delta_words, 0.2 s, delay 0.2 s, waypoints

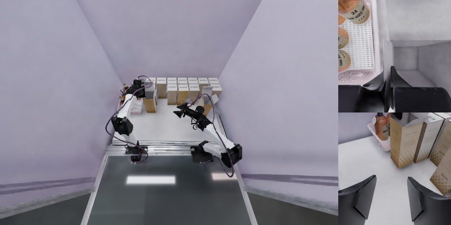R 66 648 430, -87 2 49, 49 1 87, 54. L -246 701 629, -1 69 72, 100 1 0, 3. Camera 956, 1 85 53, 100 -1 0

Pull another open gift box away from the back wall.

R right 0 cw 1 close 1 L up 12 tipaway 2 close 2
